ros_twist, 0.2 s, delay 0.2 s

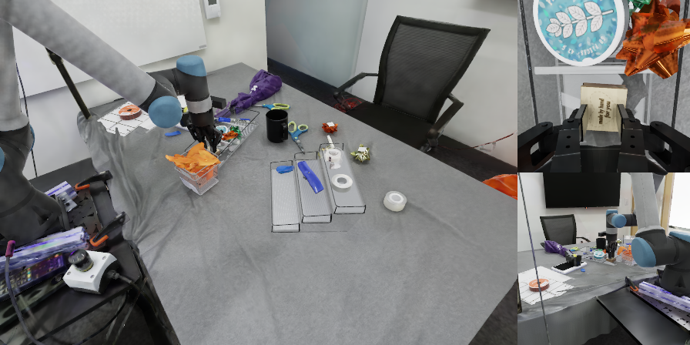R 533 8 48, -1 0 -100, 46 -89 -1, 30. Camera 264 -727 611, 40 62 -67, 81 -58 -6

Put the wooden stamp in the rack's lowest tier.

twist: {linear: {x: 0.000, y: 0.002, z: 0.000}, angular: {x: -0.02, y: 0.00, z: 0.00}}
gripper: {position: 0.056}
